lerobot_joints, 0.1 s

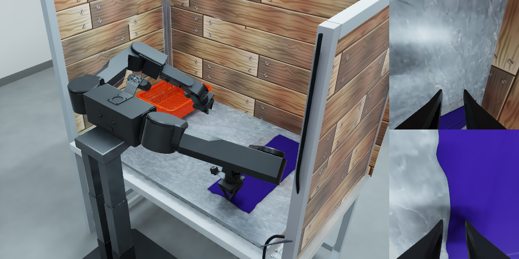R joints -68 66 111 -110 -43 28 50, 264 -316 24, 0 0 -100, 100 -4 0, 30. L joints 92 -15 -117 78 -121 8 54, 572 45 155, 51 2 -86, 86 3 51, 29. Camera -787 -993 1208, 64 53 -56, 64 -77 0
{"right_j1.pos": -68.2, "right_j2.pos": 66.5, "right_j3.pos": 110.7, "right_j4.pos": -110.0, "right_j5.pos": -42.9, "right_j6.pos": 28.4, "right_j7.pos": 50.4, "right_grip.pos": 30, "left_j1.pos": 92.2, "left_j2.pos": -15.0, "left_j3.pos": -117.3, "left_j4.pos": 77.5, "left_j5.pos": -120.8, "left_j6.pos": 8.1, "left_j7.pos": 54.2, "left_grip.pos": 29}

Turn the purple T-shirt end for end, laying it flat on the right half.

{"right_j1.pos": -68.4, "right_j2.pos": 66.7, "right_j3.pos": 110.6, "right_j4.pos": -110.5, "right_j5.pos": -43.2, "right_j6.pos": 28.4, "right_j7.pos": 50.6, "right_grip.pos": 30, "left_j1.pos": 92.2, "left_j2.pos": -15.0, "left_j3.pos": -117.3, "left_j4.pos": 77.5, "left_j5.pos": -120.8, "left_j6.pos": 8.1, "left_j7.pos": 54.2, "left_grip.pos": 30}
